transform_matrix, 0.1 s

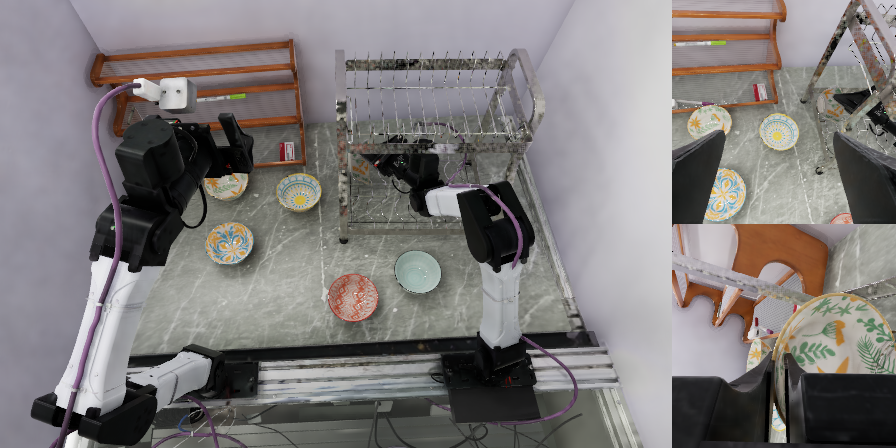R 538 -66 146, 83 55 -12, 16 -44 -88, 8. L 319 209 448, 96 -21 -19, -18 -97 17, 90. Camera -162 33 973, 50 -2 -86, -4 -100 -1
right matrix: 0.537 0.163 0.827 0.538 -0.710 -0.441 0.548 -0.066 0.454 -0.882 -0.121 0.146; gripper: 0.008
left matrix: 0.224 -0.176 0.959 0.319 0.130 -0.969 -0.208 0.209 0.966 0.172 -0.194 0.448; gripper: 0.090

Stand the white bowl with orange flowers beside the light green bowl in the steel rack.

right matrix: 0.537 0.163 0.827 0.538 -0.710 -0.441 0.548 -0.066 0.454 -0.883 -0.122 0.146; gripper: 0.034
left matrix: 0.223 -0.176 0.959 0.319 0.130 -0.969 -0.208 0.209 0.966 0.171 -0.193 0.449
